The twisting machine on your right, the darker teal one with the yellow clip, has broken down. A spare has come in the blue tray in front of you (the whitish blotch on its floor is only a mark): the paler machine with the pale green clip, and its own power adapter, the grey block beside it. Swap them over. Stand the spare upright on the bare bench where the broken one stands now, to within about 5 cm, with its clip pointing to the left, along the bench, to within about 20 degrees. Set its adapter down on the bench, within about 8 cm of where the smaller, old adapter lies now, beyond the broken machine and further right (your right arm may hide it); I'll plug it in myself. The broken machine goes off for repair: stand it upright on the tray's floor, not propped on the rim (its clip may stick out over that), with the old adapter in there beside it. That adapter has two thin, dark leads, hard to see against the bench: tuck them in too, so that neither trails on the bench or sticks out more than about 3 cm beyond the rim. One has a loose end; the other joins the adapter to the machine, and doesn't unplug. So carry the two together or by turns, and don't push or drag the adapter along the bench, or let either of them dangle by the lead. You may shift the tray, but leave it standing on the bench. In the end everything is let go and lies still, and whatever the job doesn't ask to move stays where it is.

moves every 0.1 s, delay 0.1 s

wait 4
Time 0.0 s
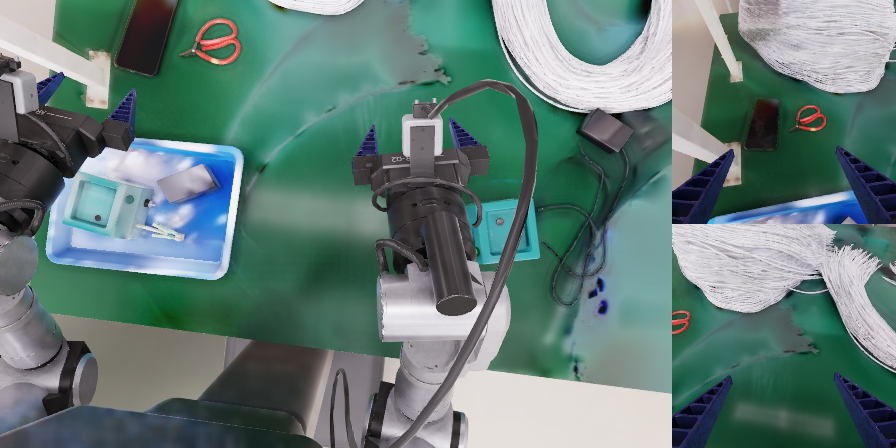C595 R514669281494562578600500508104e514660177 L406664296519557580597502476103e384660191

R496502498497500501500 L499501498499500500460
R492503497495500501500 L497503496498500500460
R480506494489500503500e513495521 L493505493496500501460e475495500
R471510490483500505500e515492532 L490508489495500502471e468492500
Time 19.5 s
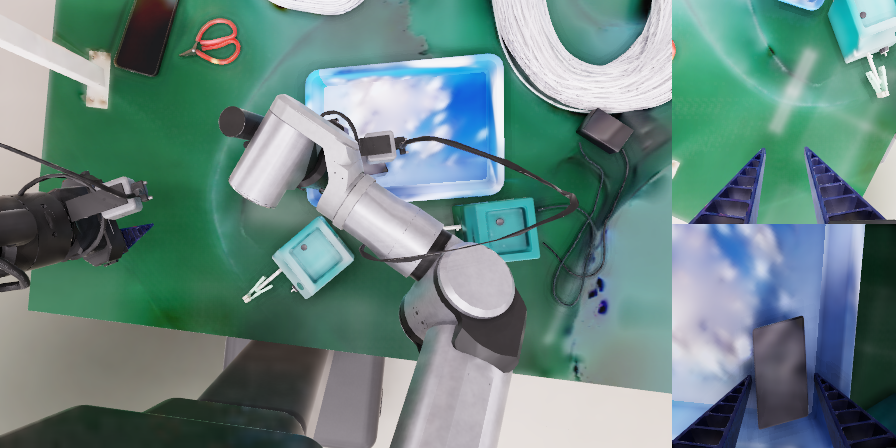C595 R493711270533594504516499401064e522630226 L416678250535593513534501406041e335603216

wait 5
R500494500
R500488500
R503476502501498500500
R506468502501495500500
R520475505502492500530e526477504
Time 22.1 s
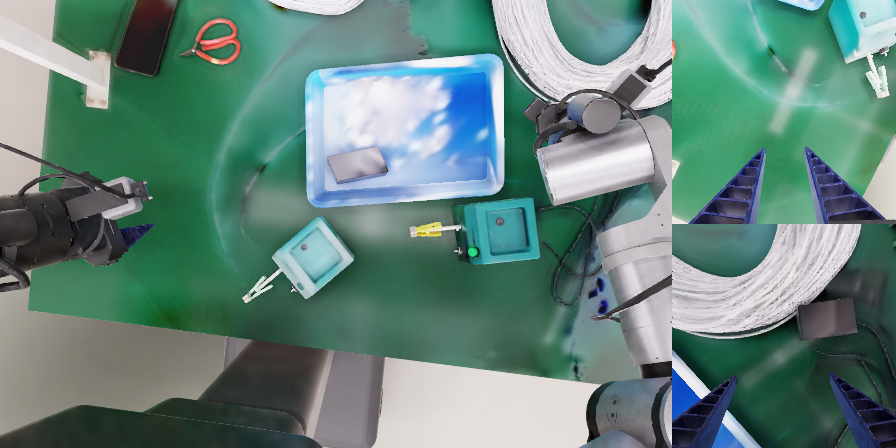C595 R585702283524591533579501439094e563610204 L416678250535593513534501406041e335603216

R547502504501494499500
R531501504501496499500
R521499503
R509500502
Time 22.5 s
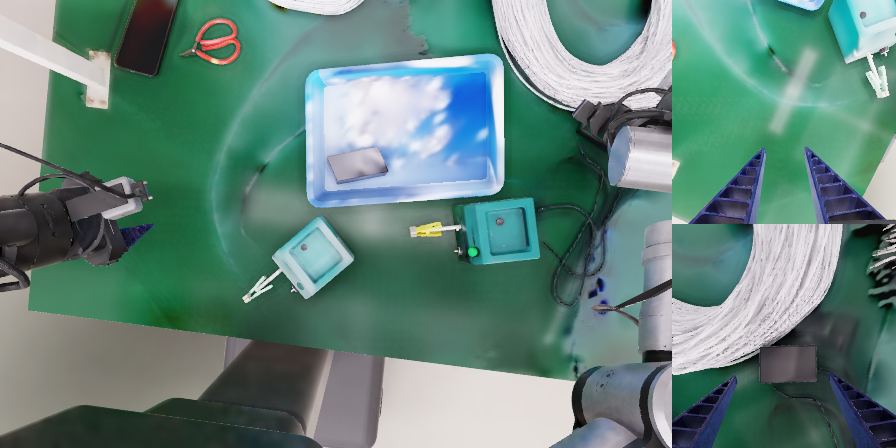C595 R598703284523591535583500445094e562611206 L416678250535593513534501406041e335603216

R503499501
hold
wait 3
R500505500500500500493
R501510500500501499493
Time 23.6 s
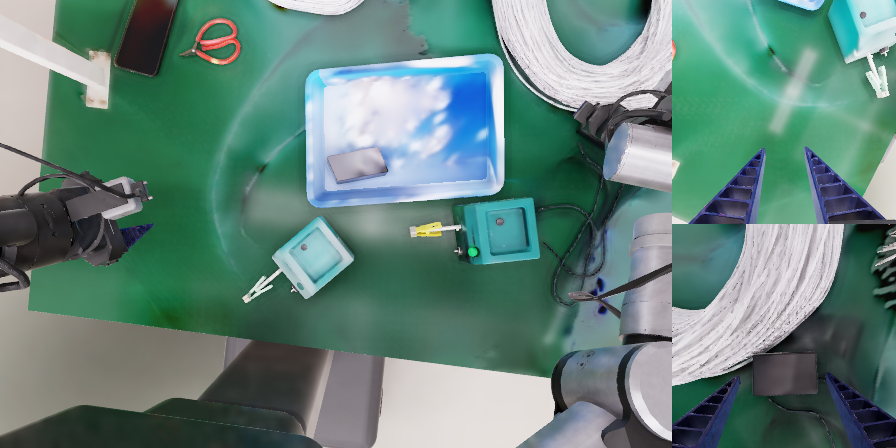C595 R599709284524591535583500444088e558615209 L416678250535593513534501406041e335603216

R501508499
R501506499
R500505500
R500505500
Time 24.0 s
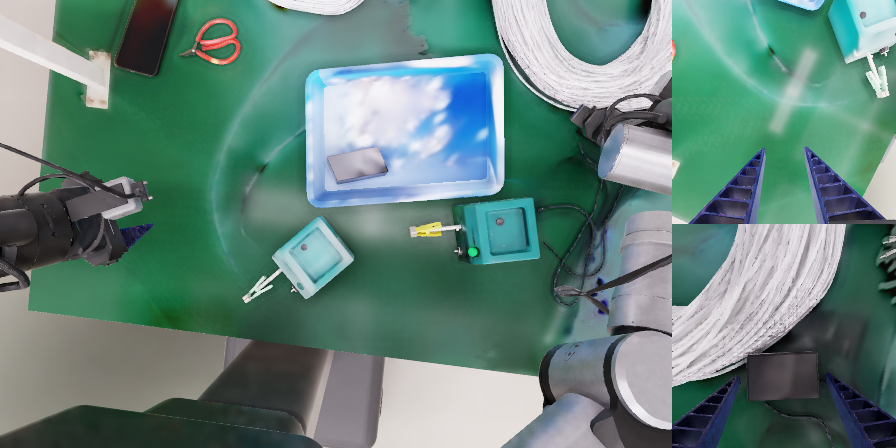C595 R599712284524591535583500444088e556617210 L416678250535593513534501406041e335603216

R500506500
R500506500
R500505500
R500502500501500500460
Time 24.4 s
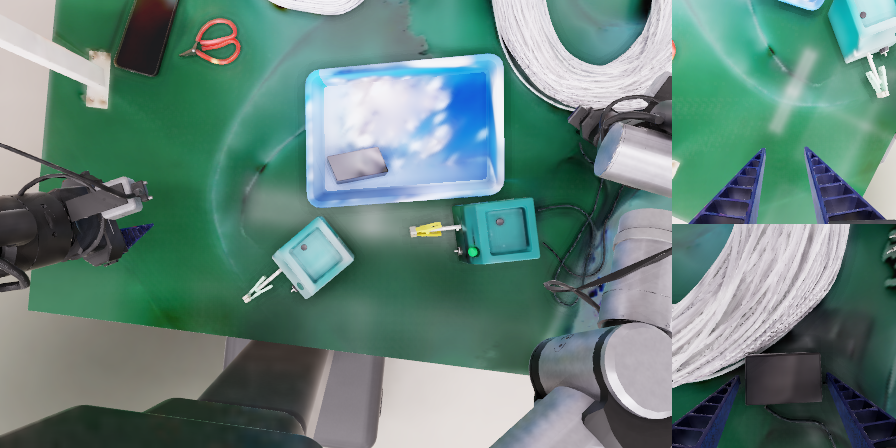C595 R599714284524591535583500444088e555619211 L416678250535593513534501406041e335603216

R500500500501501500460
R501501498500500500460
R501501499499500500460
R501501498499500500460
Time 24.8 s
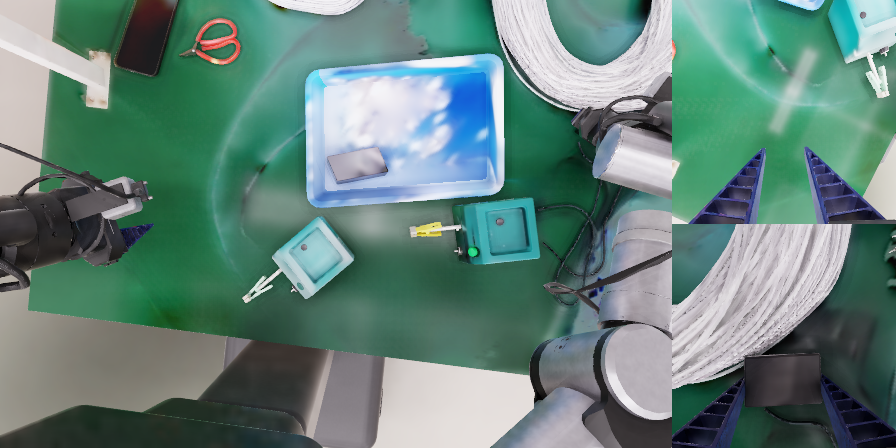C595 R599714284524590535582500443071e555619211 L416678250535593513534501406041e335603216

R501501498500500500460
hold
hold
hold
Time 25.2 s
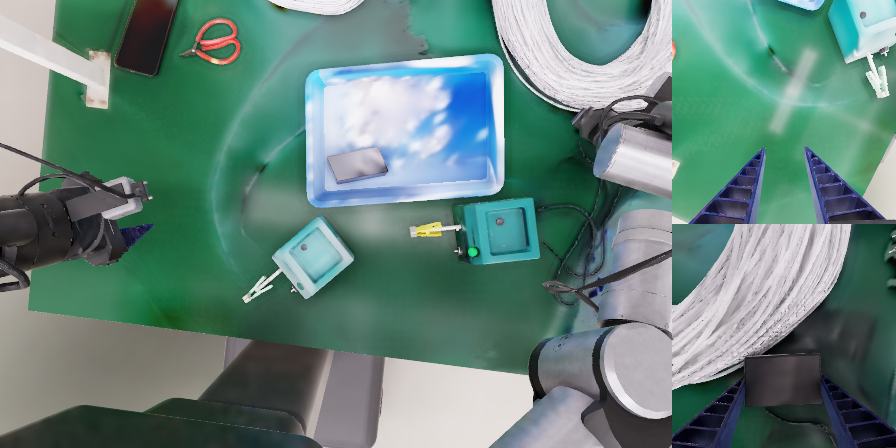C595 R599714284524590536583501444071e555619211 L416678250535593513534501406041e335603216

hold
R501494499
R501488499
R499473502500497499490
R497462503500494500490
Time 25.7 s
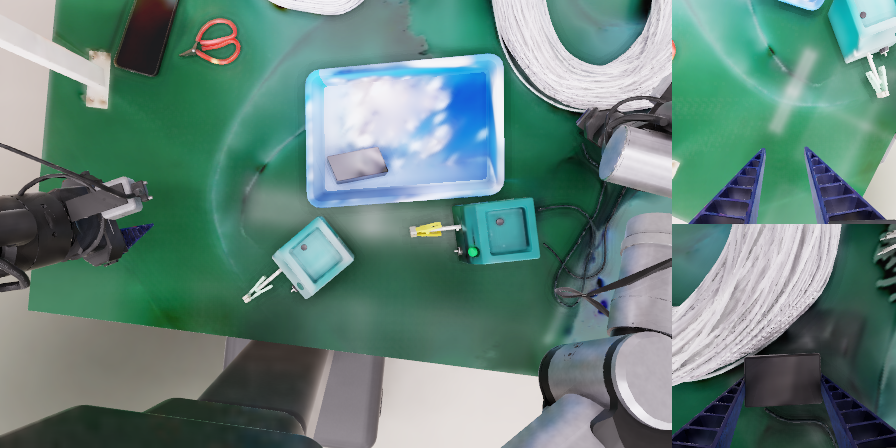C595 R600710283524591535582500443071e558616209 L416678250535593513534501406041e335603216

R497451504501488500490
R495445505501483500490
R492446505501482500490
R487450506501482500490
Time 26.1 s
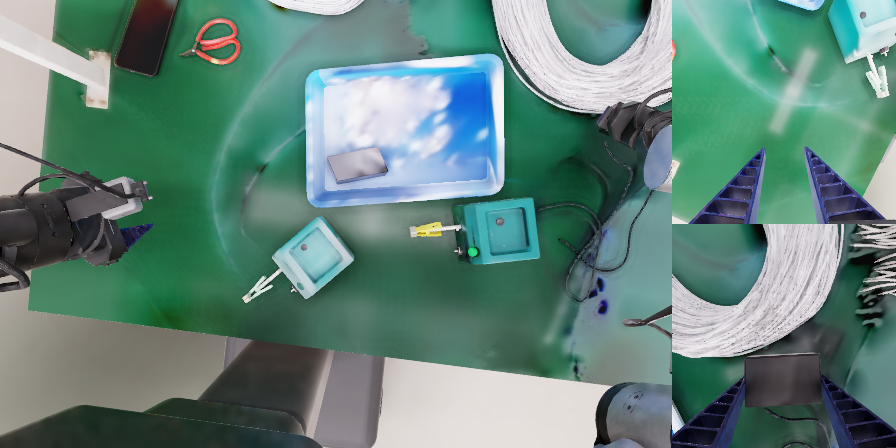C595 R599691283518591538591499459071e566605201 L416678250535593513534501406041e335603216

R480455507501482500490
R476459507502482500490
R469466507502482501490
R465471506501482500490e503493494
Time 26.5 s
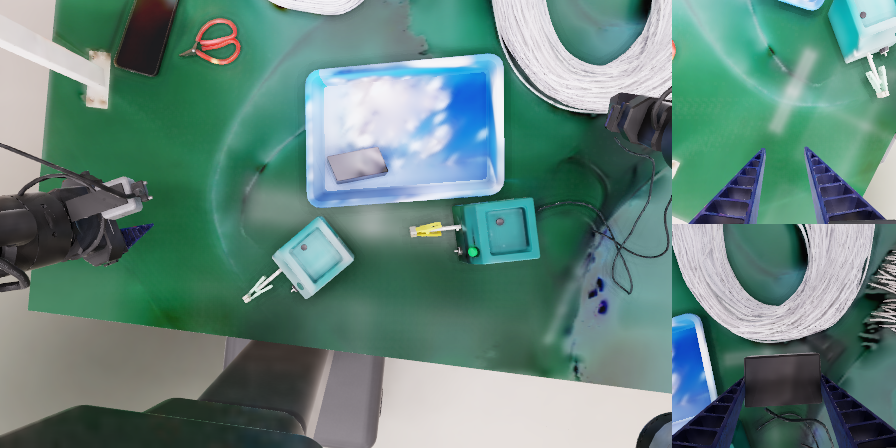C595 R591674284507591541599500485071e569596197 L416678250535593513534501406041e335603216

R458477507501482500490e501497497
R453482508501482501490
R447489507501481500490
R442491508501481500490
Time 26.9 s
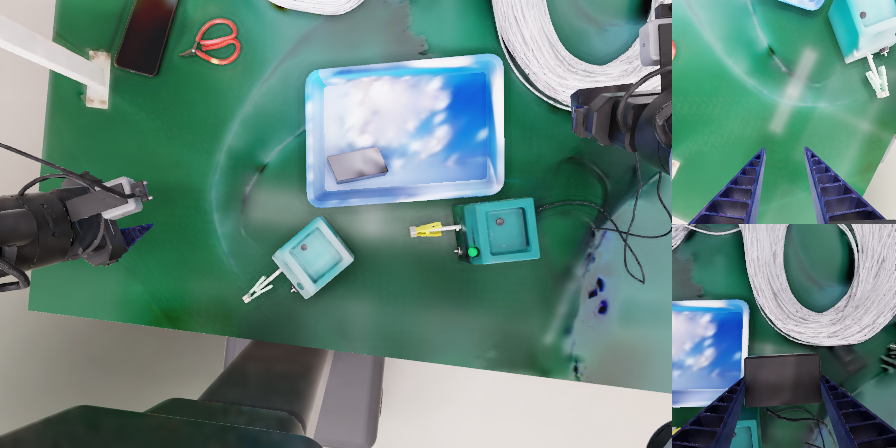C595 R574667286496591542599500511071e570595196 L416678250535593513534501406041e335603216

R439494507501481500490
R439497508501482500490
R439498507500482500490
R438497507501481500490
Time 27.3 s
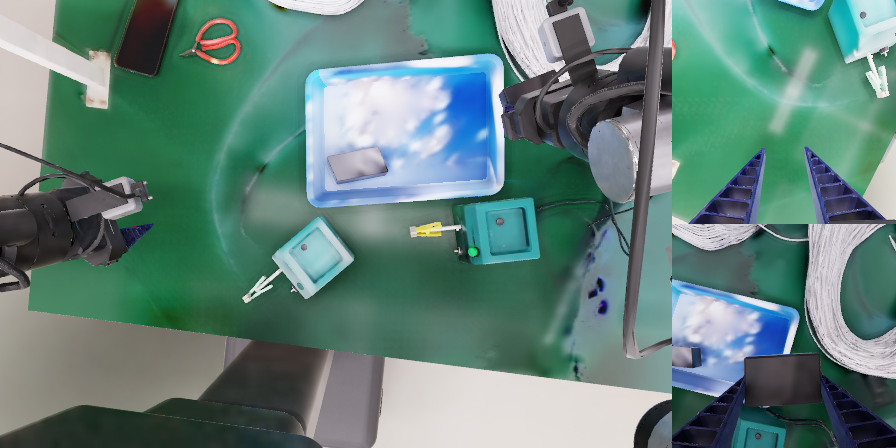C595 R547666288484591538592500539071e567597201 L416678250535593513534501406041e335603216

R439496507501481500490e488515520
R439496506501481500490e484517523
R438494508501482501490
R439494507501482501490
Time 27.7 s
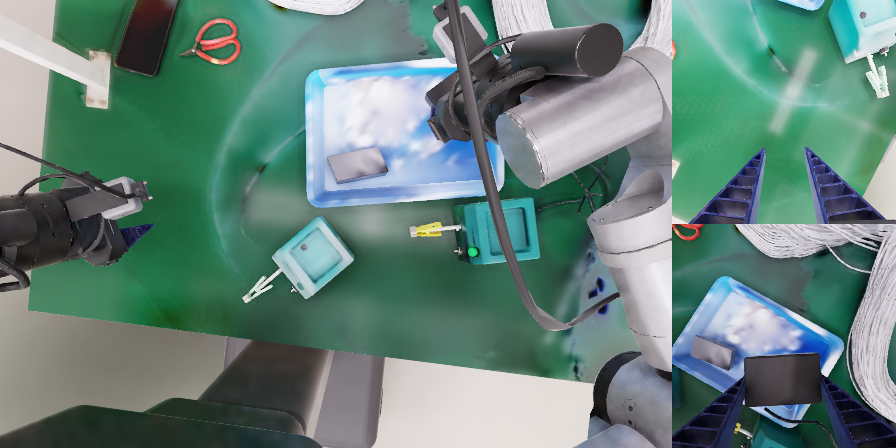C595 R522665291474591533578500562071e561602210 L416678250535593513534501406041e335603216

R442498506501482500490
R445500506501482500490
R451507505501482500490
R458513505501482500490
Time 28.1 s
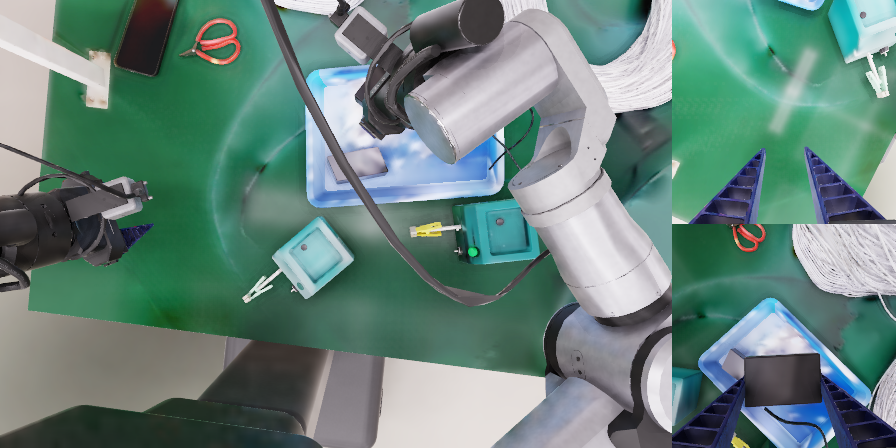C595 R499667293466591525559499581071e551607220 L416678250535593513534501406041e335603216

R468524504500483500490e475518515
R474530504500483500490e476520512
R484538501499485501490
R491542501500486501490
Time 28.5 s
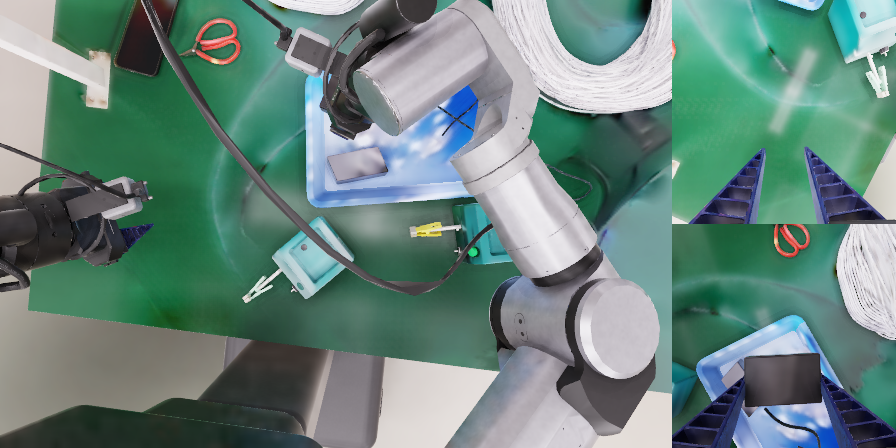C595 R489678293461591517538499592071e543613225 L416678250535593513534501406041e335603216

R497543500500493500490
R498539501
R499538501
R499538500
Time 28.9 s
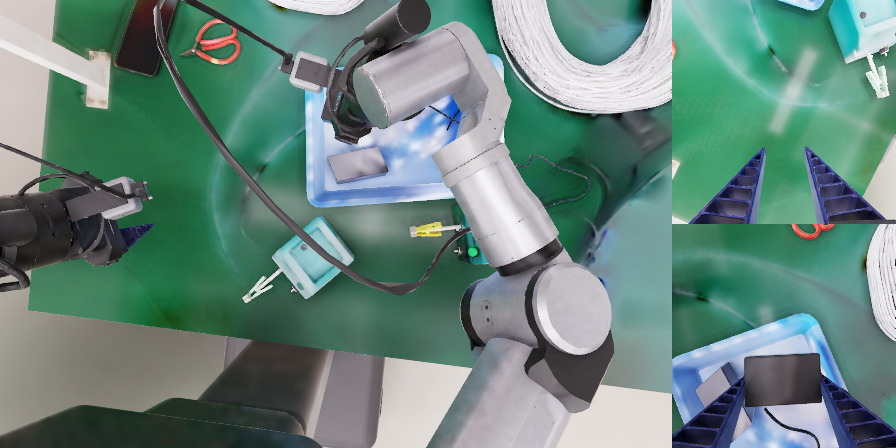C595 R488695294460591513529499596071e537620225 L416678250535593513534501406041e335603216

R499535500
R499532501
R499521501
R499512501
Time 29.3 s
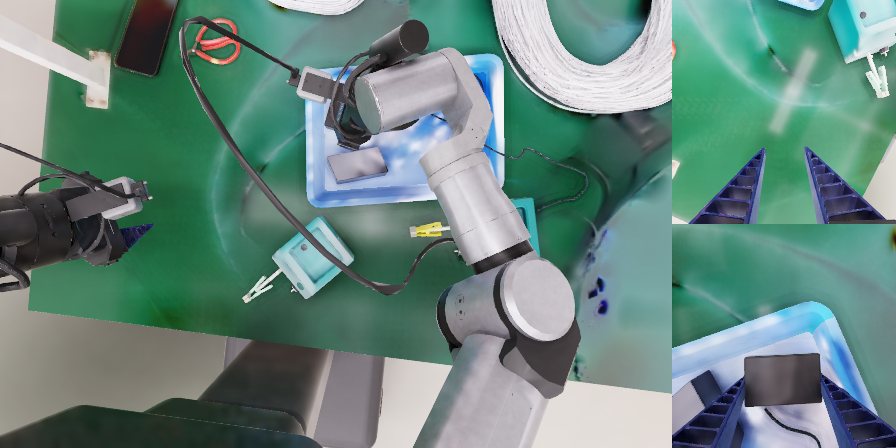C595 R488710293460591513529500596071e532625225 L416678250535593513534501406041e335603216

R498506503
R498505502
R498502501500500500514
R498500501500500500514
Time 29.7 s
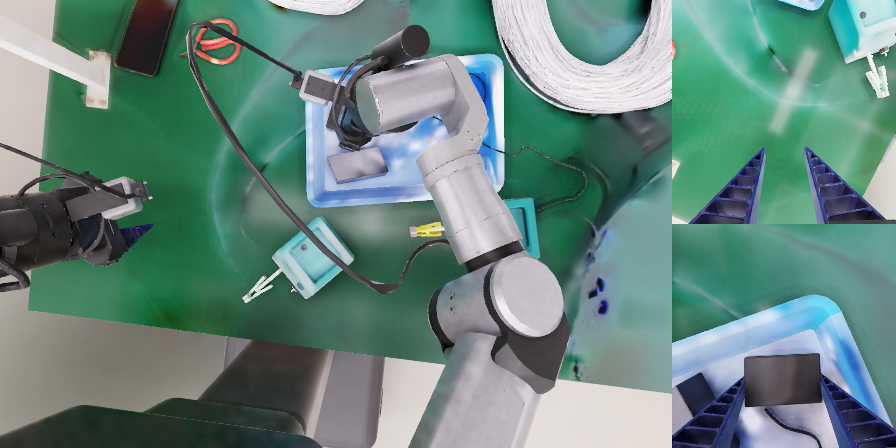C595 R488713293460591513530500595072e531627225 L416678250535593513534501406041e335603216

R498500501501500500511
R498499502
R499499501
R499498501
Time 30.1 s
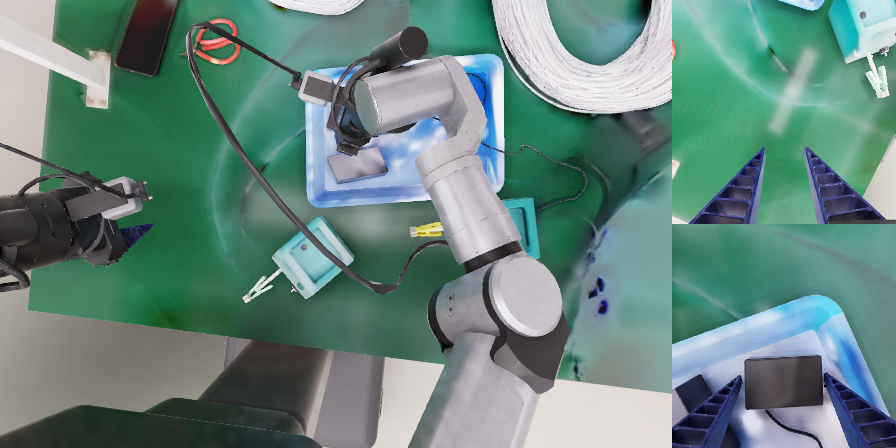C595 R488713293460591513530500595084e531627225 L416678250535593513534501406041e335603216

R499498501
hold
hold
hold
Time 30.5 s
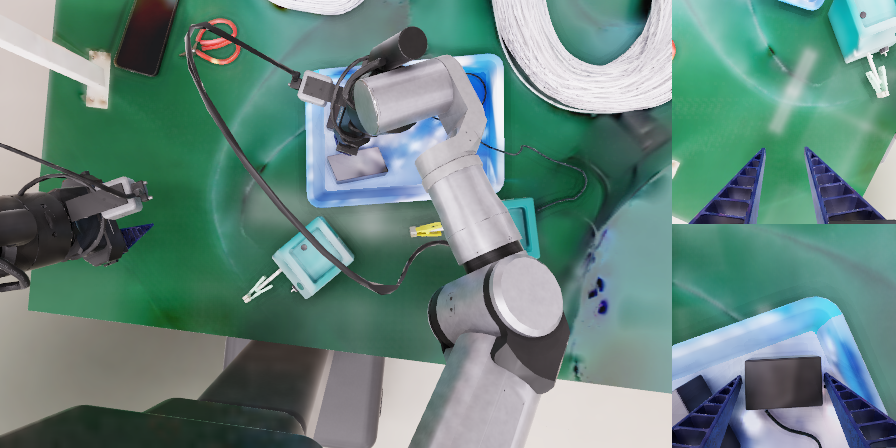C595 R487713293460591513530499595084e531627225 L416678250535593513534501406041e335603216

hold
R500494501
R500488501
R500482500500509500500
R499479500500518501500
R498483498500524501500
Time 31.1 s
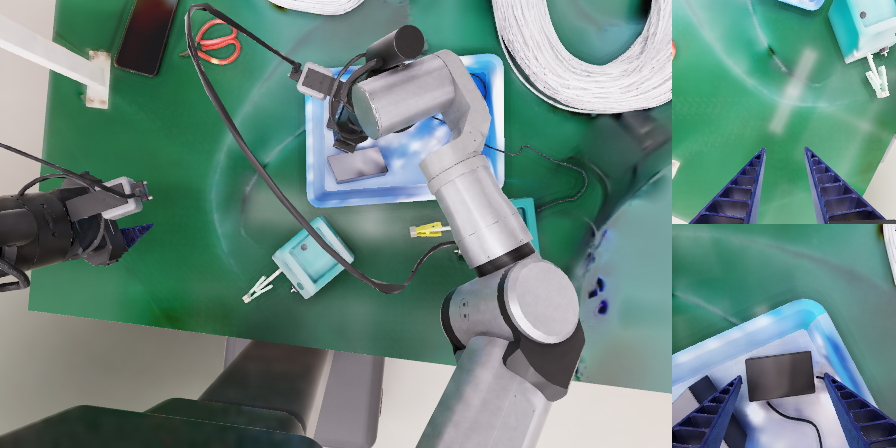C595 R488707294462591517541499591084e535625224 L416678250535593513534501406041e335603216

R498487497500529501500
R498490494501530500500
R498491493501530500500
R498492491500529501500
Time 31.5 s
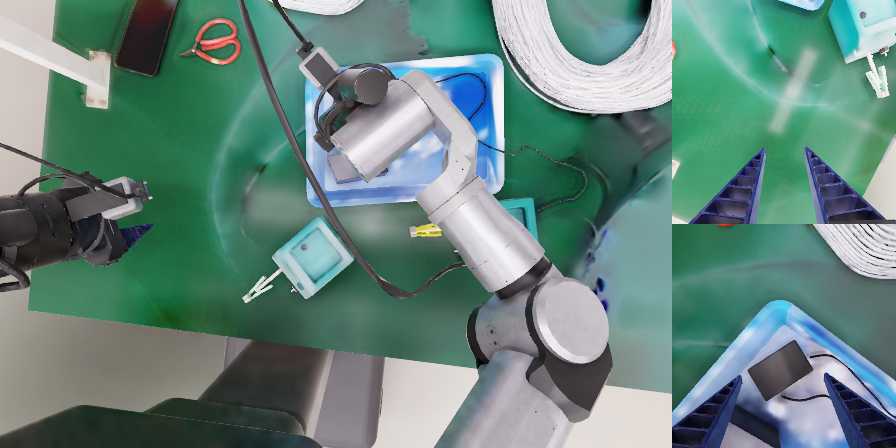C595 R489701293476590535581499559084e540627219 L416678250535593513534501406041e335603216

R499493491500530501500
R499495490500530500482e489516495
R498496489500530500482e485518496
R499497487499531501490
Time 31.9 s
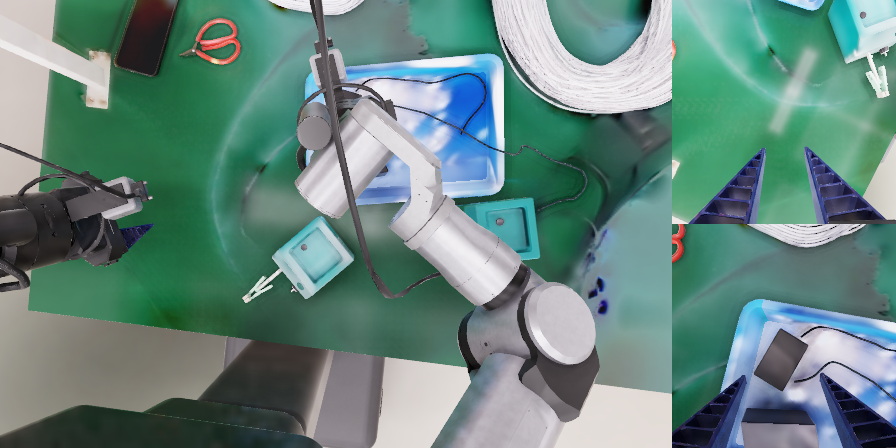C595 R490699290495590543599499515067e538631218 L416678250535593513534501406041e335603216

R500497487500531501500
R500499486500531501500
R500501484499531501500
R501501484499531500500
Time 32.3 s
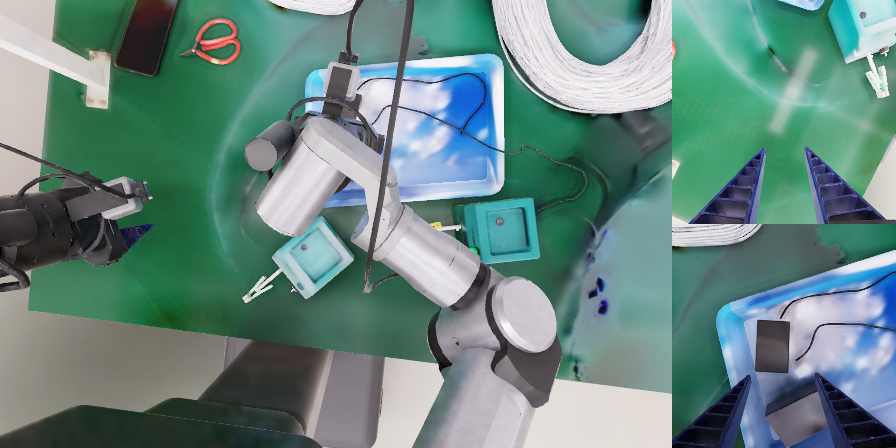C595 R490698285512590541596500473066e531636218 L416678250535593513534501406041e335603216

R502502484500532500500
R502502484500532500500
R502502484499531500500
R503501484499532501500
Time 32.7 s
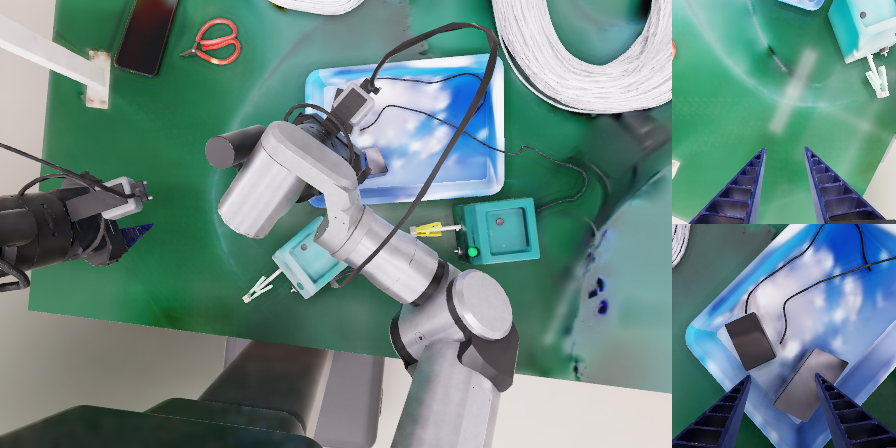C595 R491699279530590532572500431066e522639219 L416678250535593513534501406041e335603216

R503501484499532501500e500475523
R505500487499530499500
R506499489500528498500
R503500490500520499500
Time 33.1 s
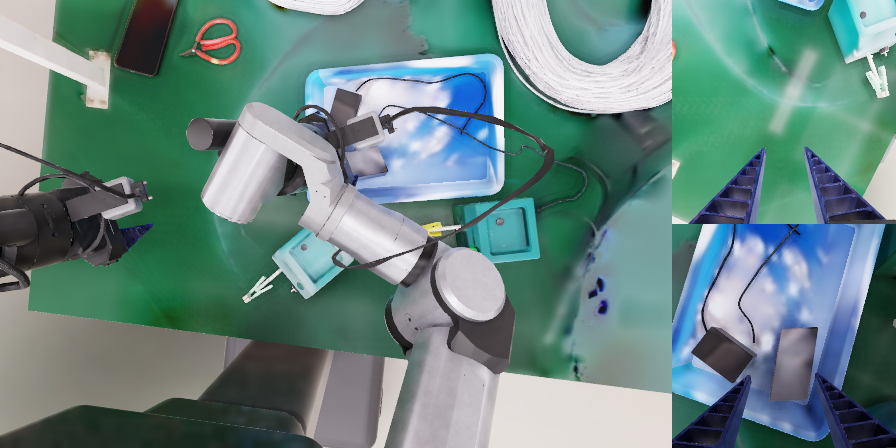C595 R492699272539591514532501405066e519633225 L416678250535593513534501406041e335603216

R504499495500512498500
R502500497499506499500
hold
hold
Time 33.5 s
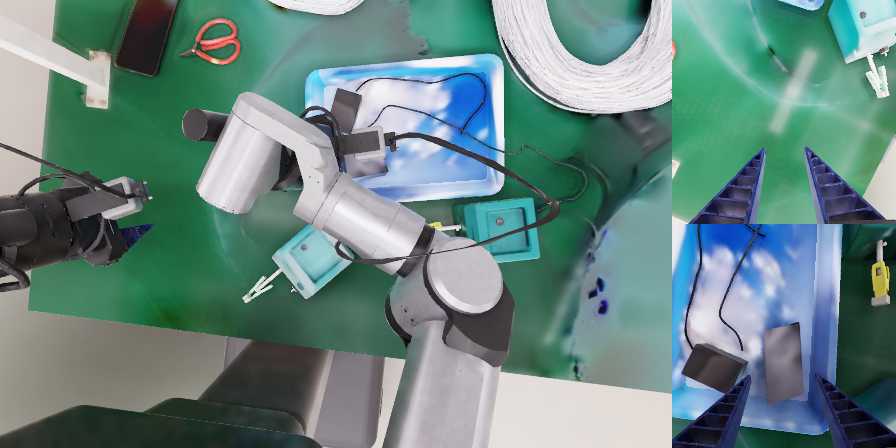C595 R493699270542591507516500401066e518629228 L416678250535593513534501406041e335603216

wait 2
R500506499
R500511499
R500515498
R500516499e502494504
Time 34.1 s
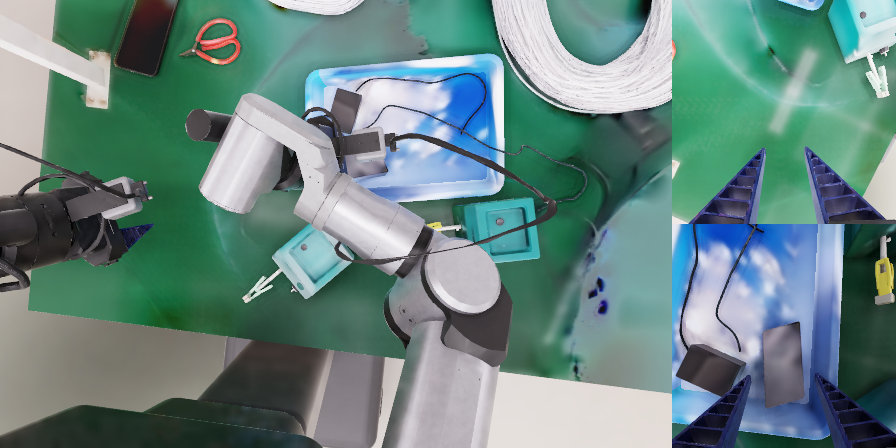C595 R493703270542591507516500401066e518629228 L416678250535593513534501406041e335603216

R501514499e502491506
R504509502
R501509500
R500506500
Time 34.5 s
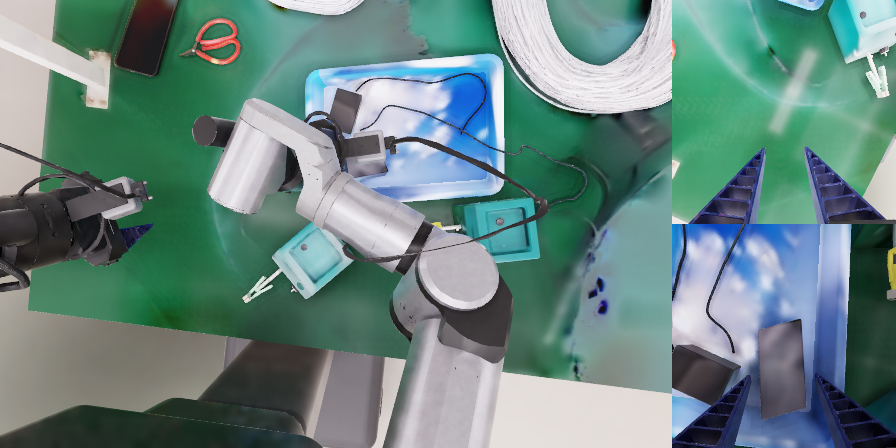C595 R493707270542591507516500401066e518628229 L416678250535593513534501406041e335603216

R500505499e501492504
R500506500e501491506
R503505502
R502505500
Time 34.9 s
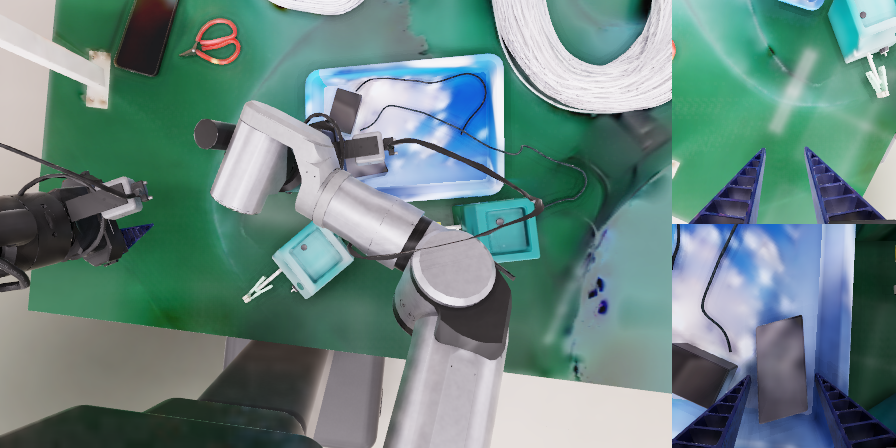C595 R493709270542591507516500401066e517627230 L416678250535593513534501406041e335603216

R500505500
R500504500500500500460
R500502499500500500460e501495503
R500501499500500500460e501495503
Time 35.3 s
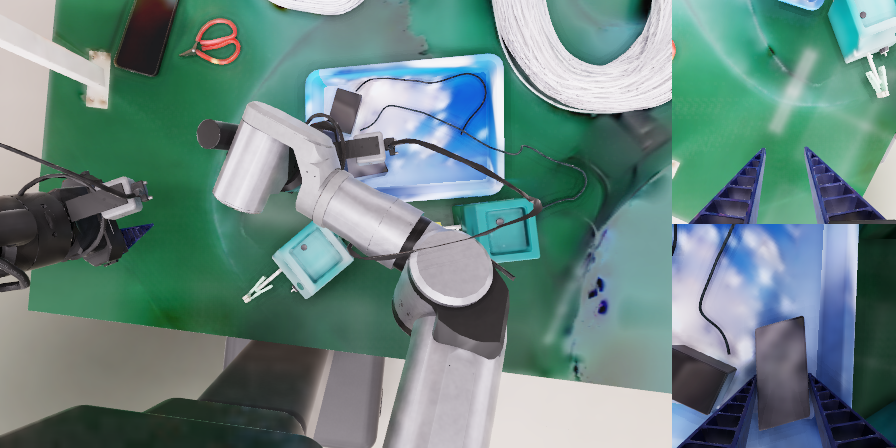C595 R493711270542591507516500401049e517627230 L416678250535593513534501406041e335603216

R500501500500499500460
R500501500500500500460
R500501500500500500460
hold
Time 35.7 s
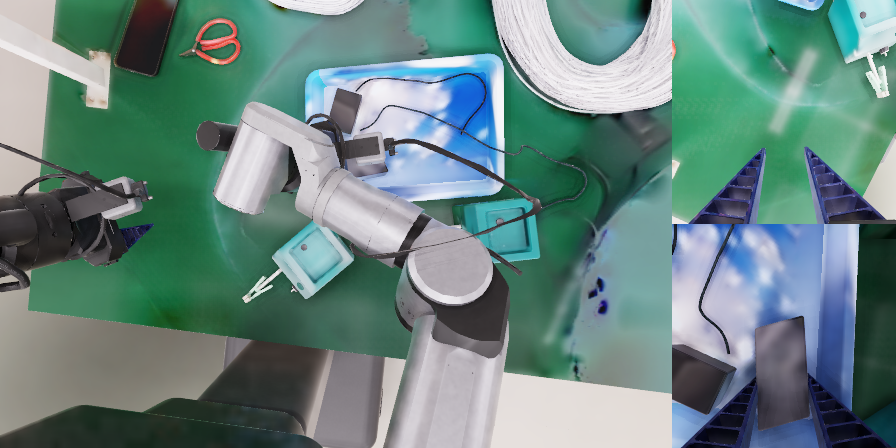C595 R493711270542590507516500401046e518625231 L416678250535593513534501406041e335603216

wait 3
R500494499
R500487499
R500472501500499501490
R499460502
R505455504501496500490e517468510
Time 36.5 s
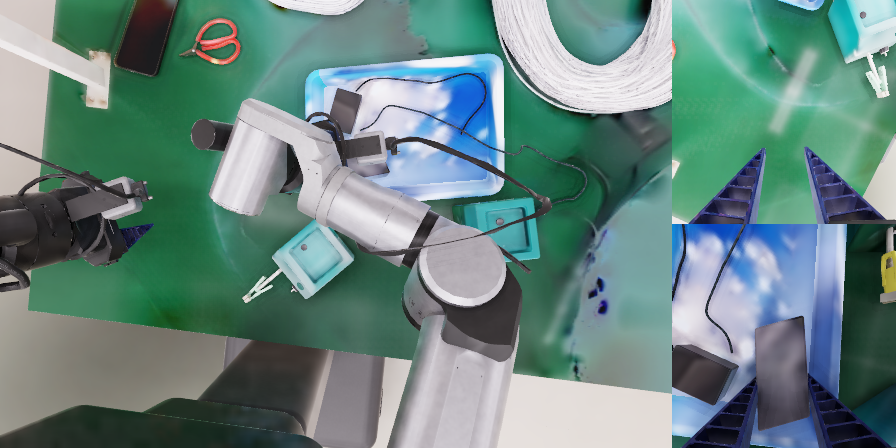C595 R493703269542591506517499401046e521622231 L416678250535593513534501406041e335603216

R511455503501494500490e522464509
R527465505501494500490
R535475503500494500490
R546487503501494500490
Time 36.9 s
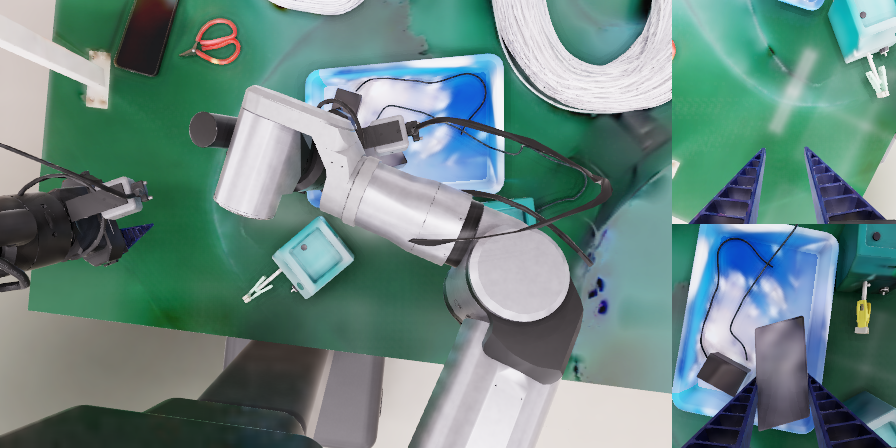C595 R504686270541591510525499403046e533609231 L416678250535593513534501406041e335603216

R553496503501494501490e543478482
R558500502500495500490e542478478
R559499503500494499490
R558501502500495500490
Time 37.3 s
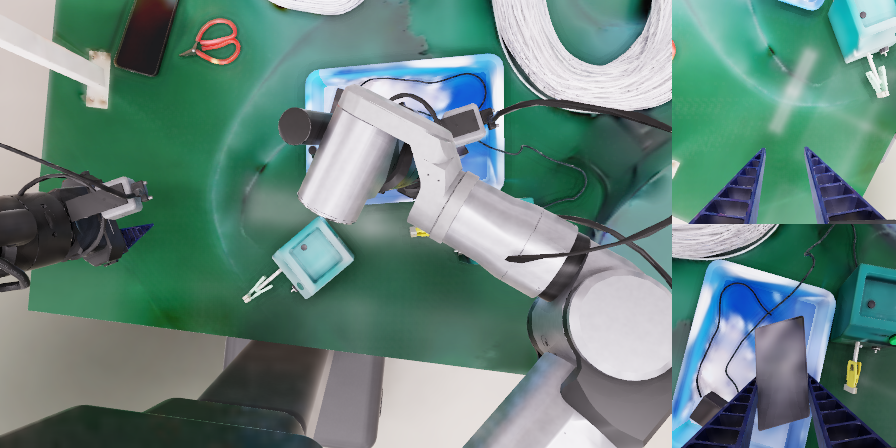C595 R524685272540591514534500406046e548603224 L416678250535593513534501406041e335603216

R559502501500495500490
R559501502500495500490
R560501503500496500490
R560501503500496500490
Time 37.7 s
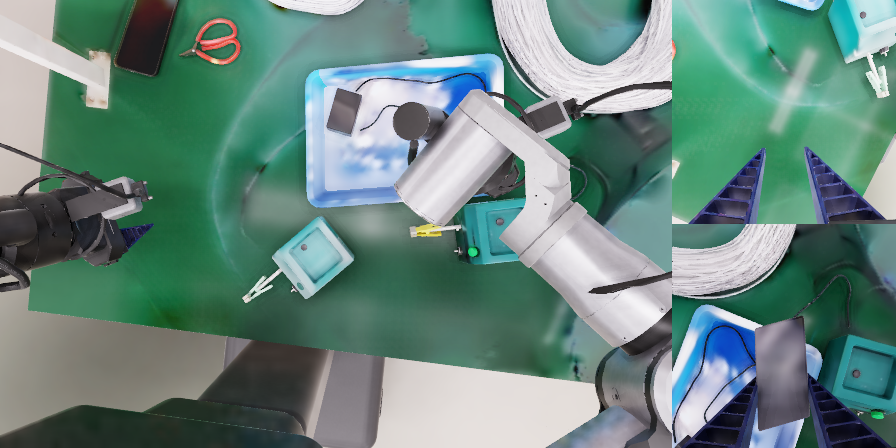C595 R549686273538591518543500410046e560598213 L416678250535593513534501406041e335603216

R560500503500496500490e516498475
R561500503501496500490e513500478
R561500503501497501490
R560501502500497500490
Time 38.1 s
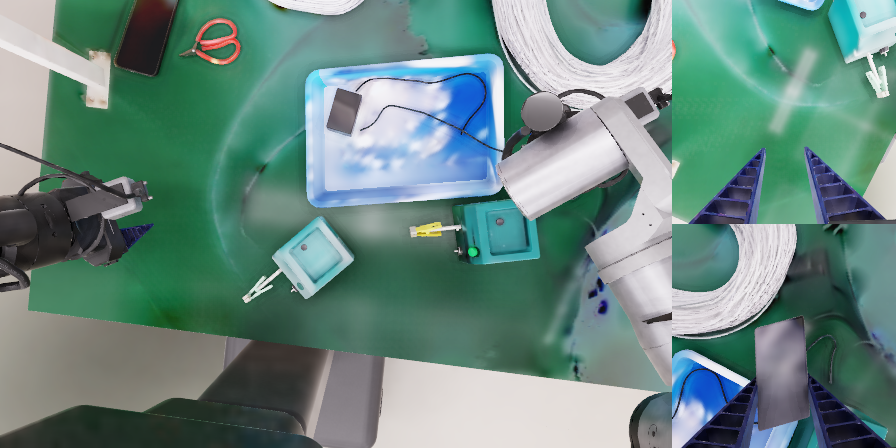C595 R577686274536591521552499414046e566596203 L416678250535593513534501406041e335603216

R558502504501496500490
R550511503501496500490
R544517502501497500490
R529531501500496500490
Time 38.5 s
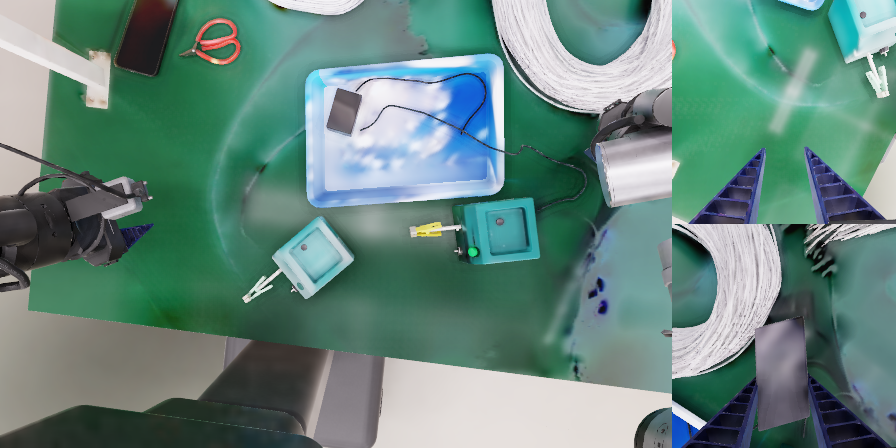C595 R596690275534591524558499418046e567598201 L416678250535593513534501406041e335603216

R523538501501497500490
R511540499500497501490
R507535498
R502524501e491521504
